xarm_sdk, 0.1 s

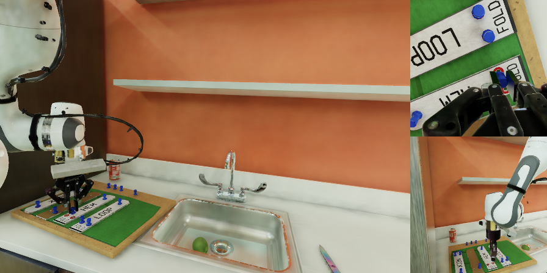R 391 218 169, 1 0 -100, -89 45 0, 12. Camera -78 -368 532, 95 28 -16, 29 -96 5
arm.set_servo_cartesian([391.4, 218.1, 169.5, -179.8, 0.3, -116.5])
arm.set_gripper_position(125)

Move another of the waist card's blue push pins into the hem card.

arm.set_servo_cartesian([391.5, 219.1, 165.1, -179.7, 0.4, -116.6])
arm.set_gripper_position(3)
